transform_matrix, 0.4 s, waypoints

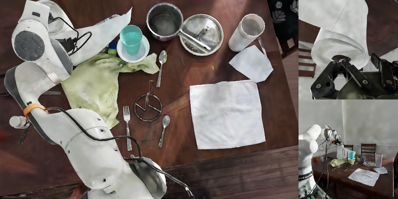R 766 540 281, 51 34 -79, -57 82 -2, 56. Camera 371 123 1195, 17 1 -99, 6 -100 0
matrix: -0.642 -0.573 0.510 0.766 -0.461 0.819 0.340 0.540 -0.612 -0.017 -0.790 0.281; gripper: 0.056

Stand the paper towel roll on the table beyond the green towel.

matrix: -0.647 -0.572 0.504 0.754 -0.463 0.820 0.337 0.531 -0.606 -0.016 -0.795 0.321
